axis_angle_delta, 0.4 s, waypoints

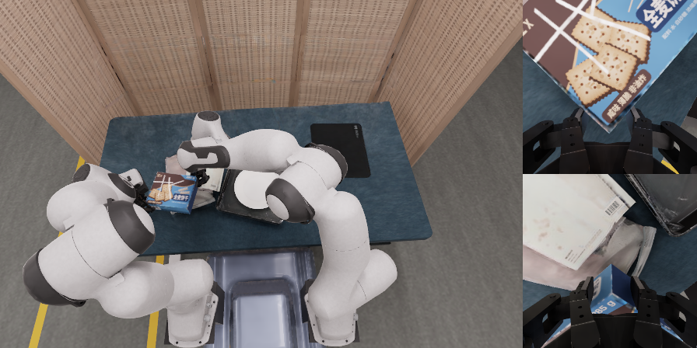R 433 255 132, -22 30 -93, -83 -55 2, 43. L 331 429 127, 11 -25 -96, -84 -54 4, 43. Camera -126 -23 1209, 47 1 -88, -1 -100 -2

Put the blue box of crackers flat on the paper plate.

right position: 1.9 -17.1 0.9; rotation: 0.80 0.35 -0.49 2.1; gripper: 4.3
left position: 3.7 -17.9 1.0; rotation: 0.30 -0.94 0.18 1.2; gripper: 4.3
